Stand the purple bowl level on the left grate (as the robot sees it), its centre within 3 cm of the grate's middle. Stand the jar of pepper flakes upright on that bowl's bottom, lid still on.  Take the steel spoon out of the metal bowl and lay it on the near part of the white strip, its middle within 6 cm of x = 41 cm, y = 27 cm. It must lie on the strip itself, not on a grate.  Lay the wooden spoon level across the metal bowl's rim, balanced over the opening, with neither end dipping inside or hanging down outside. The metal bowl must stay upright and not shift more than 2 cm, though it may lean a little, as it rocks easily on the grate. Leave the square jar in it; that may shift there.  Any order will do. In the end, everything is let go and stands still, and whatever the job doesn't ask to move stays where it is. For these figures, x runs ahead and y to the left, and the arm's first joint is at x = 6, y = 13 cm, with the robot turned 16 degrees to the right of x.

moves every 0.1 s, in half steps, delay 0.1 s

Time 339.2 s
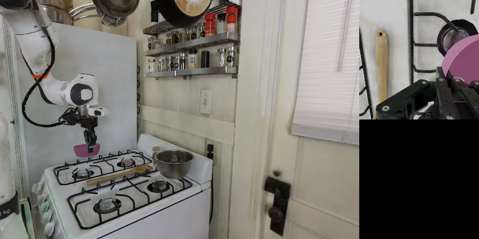C509 R399580479497600505438494578004e382446383

R562540584510498509497
R559542586510498509497
R542538568508498507497
R534540557507498504497
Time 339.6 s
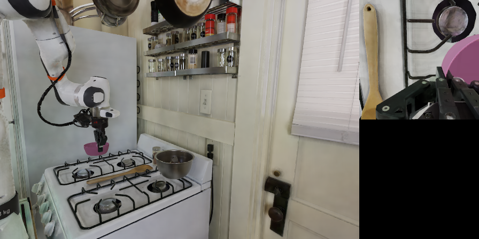C509 R407583488493599508439489578004e390448390

R526540550506498502497
R525538546506498502497
R525538541506498502497
R521534534
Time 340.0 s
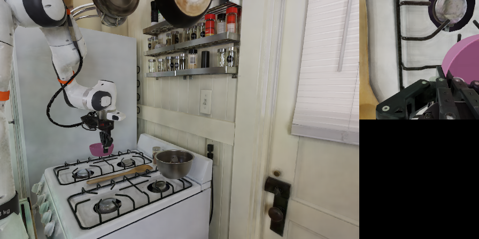C509 R410586493491599510439487578004e396451395

R515534526
R511534518
R508536515
R507536513
